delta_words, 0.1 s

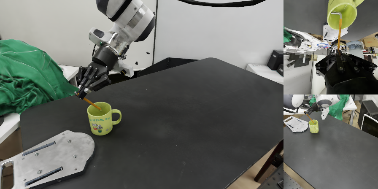R -180 303 443, -48 58 -66, 80 -1 -59, 7. Camera 492, 2 56 83, 100 -3 0

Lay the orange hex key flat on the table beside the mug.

R left 1 up 43 near 16 cw 1 tipright 1 close 7
